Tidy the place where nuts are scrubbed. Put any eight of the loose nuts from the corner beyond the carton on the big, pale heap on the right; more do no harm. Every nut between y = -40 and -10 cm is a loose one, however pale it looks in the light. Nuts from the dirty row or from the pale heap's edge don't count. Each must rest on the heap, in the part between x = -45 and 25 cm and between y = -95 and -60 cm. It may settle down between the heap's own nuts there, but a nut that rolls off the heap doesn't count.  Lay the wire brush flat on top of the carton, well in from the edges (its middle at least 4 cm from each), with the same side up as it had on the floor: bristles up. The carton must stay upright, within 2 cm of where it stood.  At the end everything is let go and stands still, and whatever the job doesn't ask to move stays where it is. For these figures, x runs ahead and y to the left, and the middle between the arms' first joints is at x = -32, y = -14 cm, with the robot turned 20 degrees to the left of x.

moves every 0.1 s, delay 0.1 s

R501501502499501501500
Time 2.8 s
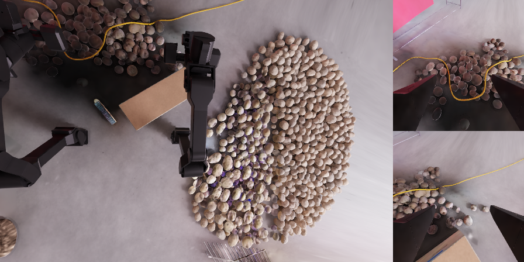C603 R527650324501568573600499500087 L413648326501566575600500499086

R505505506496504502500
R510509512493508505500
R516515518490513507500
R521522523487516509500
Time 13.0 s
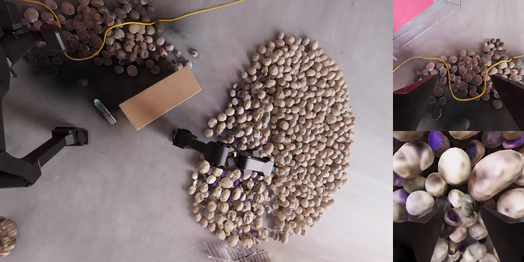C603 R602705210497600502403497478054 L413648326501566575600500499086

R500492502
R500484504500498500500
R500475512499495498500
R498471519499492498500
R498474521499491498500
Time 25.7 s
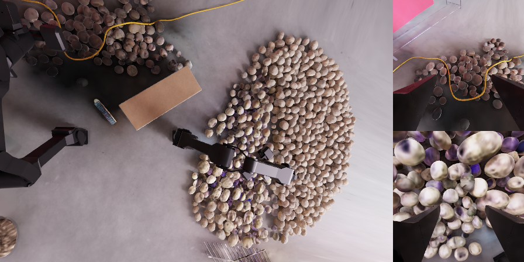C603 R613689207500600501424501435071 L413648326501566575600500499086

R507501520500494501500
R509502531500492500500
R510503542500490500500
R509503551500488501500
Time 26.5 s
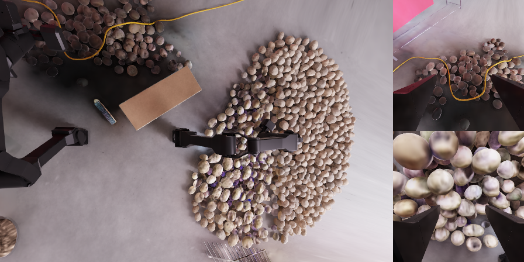C603 R618690241499600501447500415071 L413648326501566575600500499086

R484505582500480501500
R476505583500480501500
R467505582499479501500
R459505581499478500500
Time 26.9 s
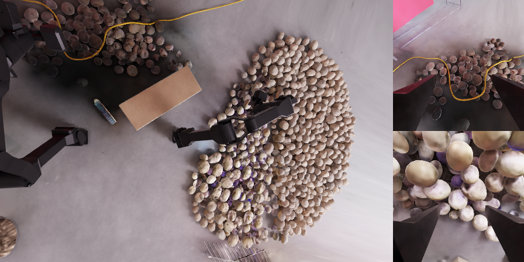C603 R610692273498600500473500404071 L413648326501566575600500499086

R452504577500478500500
R444505571500478501500
R439505564500479501500
R435505557499479500500
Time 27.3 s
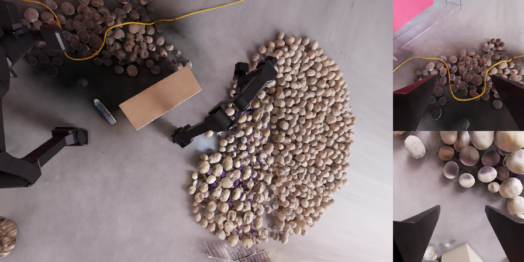C603 R590694303497600499504499400071 L413648326501566575600500499086

R433505549499480500500
R433504540499482500500
R436504532500483500500
R440503525500485500500
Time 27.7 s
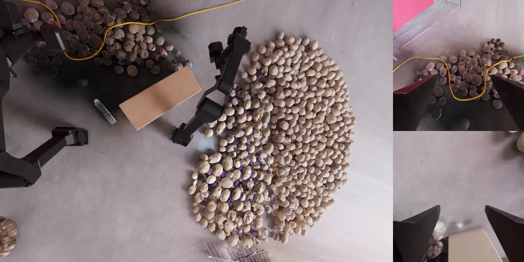C603 R563695321498600497531498405071 L413648326501566575600500499086

R446504519500487500500
R453503513499489500500
R462502508499491500500
R472502505500493500500
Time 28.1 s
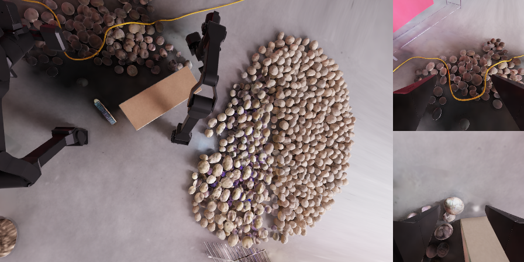C603 R543697328498600496548498412071 L413648326501566575600500499086

R485501503500496500500
R495501501
hold
hold
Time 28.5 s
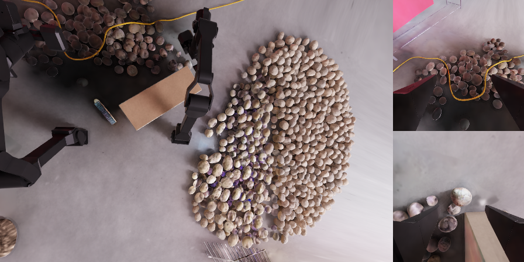C603 R537697329498600496552498415071 L413648326501566575600500499086

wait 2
R500510501
R499529502
R499546500
R499541498
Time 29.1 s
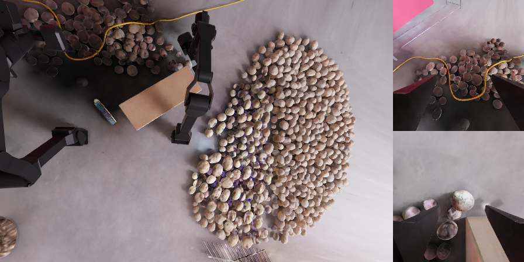C603 R537704329498600496552498415071 L413648326501566575600500499086

R499519499
R500503500
hold
hold
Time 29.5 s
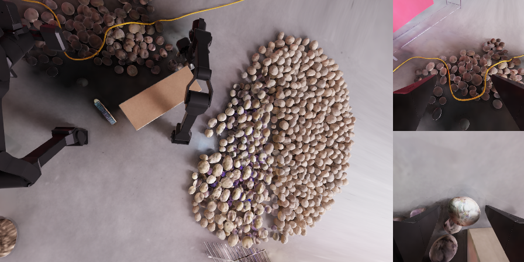C603 R537712329498600496552497415071 L413648326501566575600500499086

hold
hold
R500500500500500500460
R500500500500500500460
R500500500500500500470
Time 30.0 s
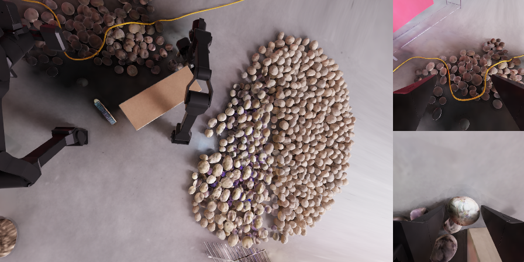C603 R537712329498600496552497415050 L413648326501566575600500499086

R500500500500500500484
R500500500500500500485
R500501500500500500485
R506490497500501500490
R512481495500502500490
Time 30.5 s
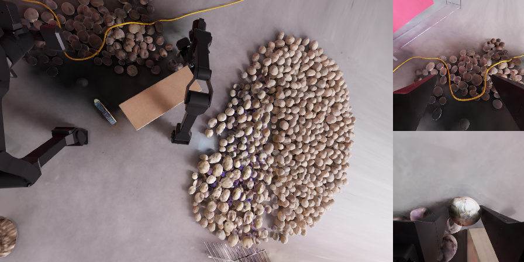C603 R537711329498600496552498414043 L413648326501566575600500499086

R524471490
R533468484
R538468480501500499490
R538469478502499499490
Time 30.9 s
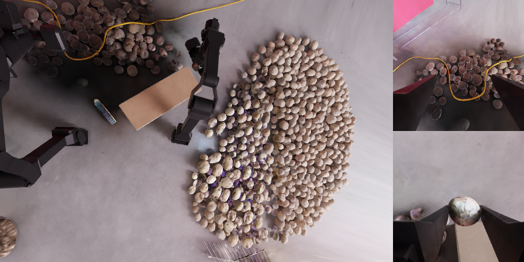C603 R547700324498600496550498413043 L413648326501566575600500499086

R537470477503498499490
R537469476503498499490
R536469475503498498490
R536470475503499497490
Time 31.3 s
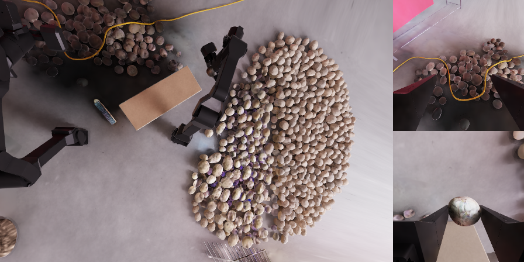C603 R562688315499600500551500414043 L413648326501566575600500499086

R536471474503500497490
R536470473504500496490
R532473476503501497490
R527477480503502497490
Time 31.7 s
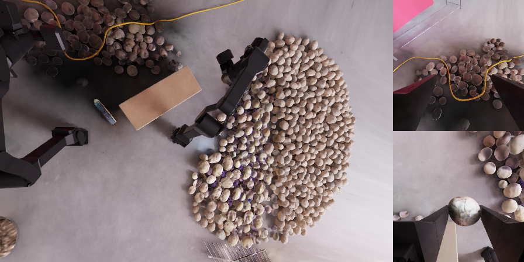C603 R577676305503600505551503414043 L413648326501566575600500499086

R514487489
R504496496
R499500501
hold
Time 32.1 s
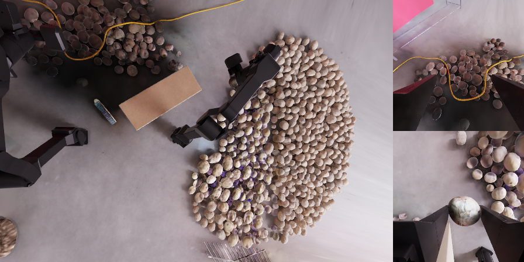C603 R582672301505600507550503413043 L413648326501566575600500499086

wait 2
R510505497499501500490
R532519485497503501490
R558536467495506503490
R571550448494507505490
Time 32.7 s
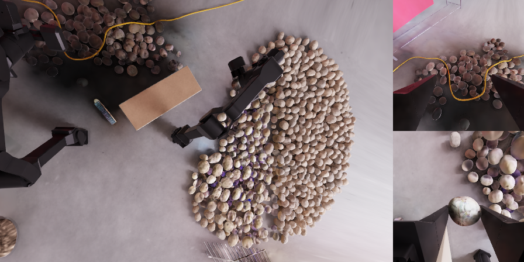C603 R590677297503600505547503412043 L413648326501566575600500499086

R569554436495507505490
R553548438497506505490
R532532456498504503490
R512513481
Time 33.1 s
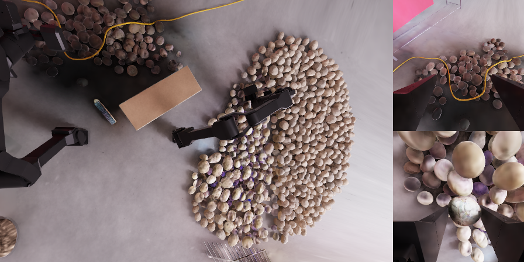C603 R614696274496600499539501408043 L413648326501566575600500499086

R502503497
hold
hold
hold
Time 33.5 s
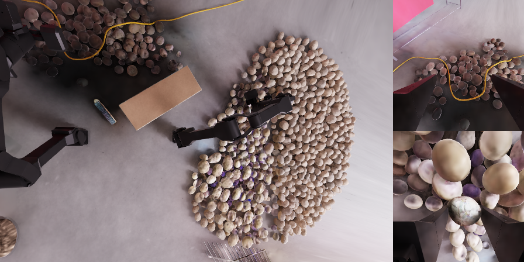C603 R615698271496600499539500408043 L413648326501566575600500499086

R500500500500500500518
R500500500500500500518
R500500500500500500514
hold
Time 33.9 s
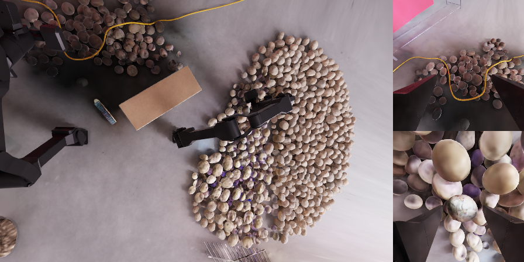C603 R615698271496600499539500408062 L413648326501566575600500499086

hold
hold
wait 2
R499492502
R498484504
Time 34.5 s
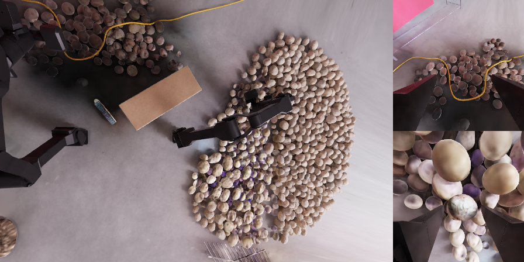C603 R615698271496600499539500408059 L413648326501566575600500499086

R495475511501505499500
R491472517501510499500
R489474518501510498500
R489479517502507498500
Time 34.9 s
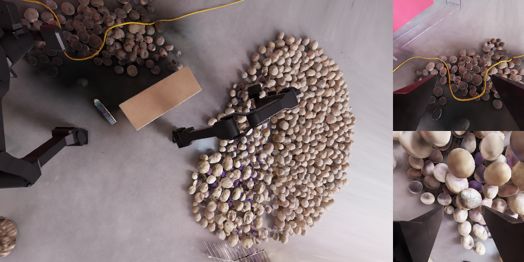C603 R613688276497600499531500405059 L413648326501566575600500499086

R494489509501504499500
R498496502
hold
hold
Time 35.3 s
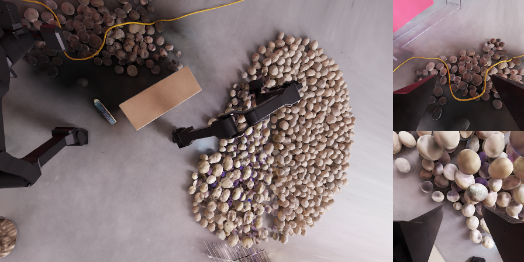C603 R611684280498600501526501403059 L413648326501566575600500499086

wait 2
R498501505500498500500
R493503517500495500500
R485504535500491500500
R475506551500486501500
R465508561500483501500
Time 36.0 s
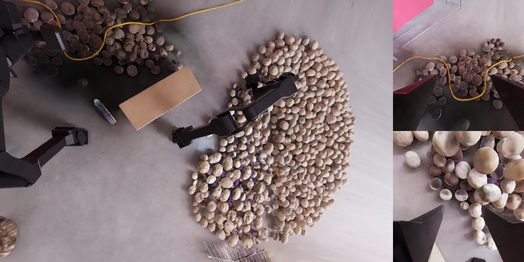C603 R607686289498600500535501406059 L413648326501566575600500499086

R453509569500480500500
R440510572499478500500
R429511571499476500500
R420512565499476501500
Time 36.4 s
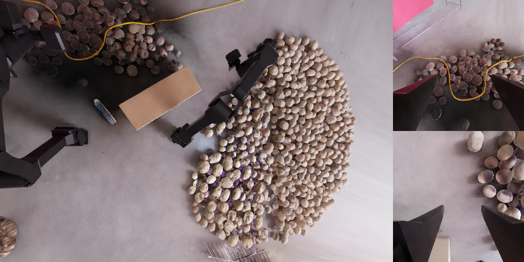C603 R586689316498600499560500420059 L413648326501566575600500499086

R414512556499476501500
R410511547500477500500
R412511536499479500500
R420510525499482500500
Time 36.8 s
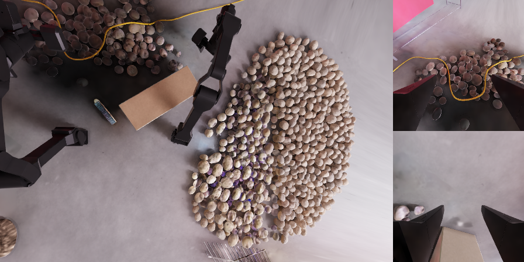C603 R552694337498600497583500444059 L413648326501566575600500499086

R433508515499485500500
R448506509500488500500
R470504505500493500500
R489502502
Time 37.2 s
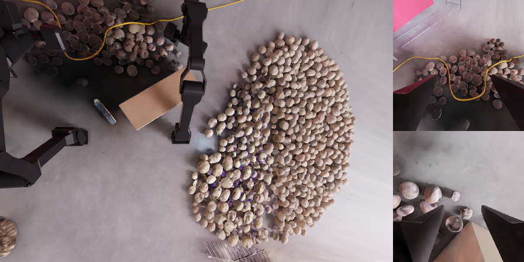C603 R527697342499600495592499462059 L413648326501566575600500499086

hold
hold
hold
hold
R500506500500504500475
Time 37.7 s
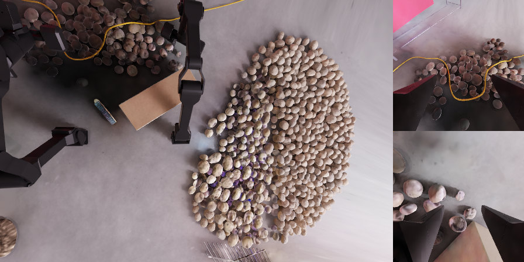C603 R525698342499600495593499463059 L413648326501566575600500499086

R500511500500508500475
R499514500500510500488
R499512500500509500509
R500511500500508500500
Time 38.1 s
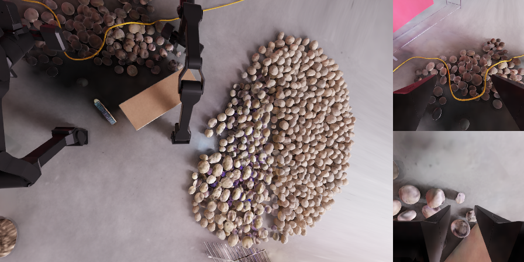C603 R526702342499600495589499454036 L413648326501566575600499499086

R500511500500507500500
R500508500500505500500
R499507501501505500500
R499507501501505500500
